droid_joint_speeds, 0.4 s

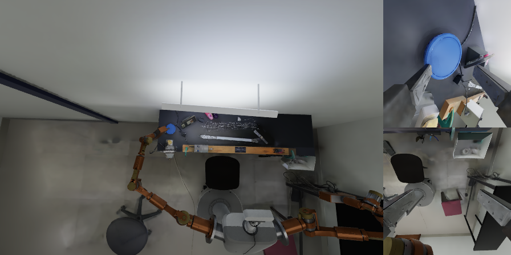R joints 147 28 -59 -112 139 116 57, 205 -532 390, 1 -1 -100, -3 -100 1, 84. L joints -17 14 -18 -69 -122 57 -32, 641 598 81, 38 -53 -76, 43 -63 65, 53. Camera 456 387 1507, 15 -1 -99, 3 -100 2

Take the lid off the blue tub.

[0.00, 0.00, 0.00, 0.00, 0.00, 0.00, 0.00, 0.01, 0.61, 0.06, -0.21, 0.35, -1.01, -0.18, 1.02, 0.69]
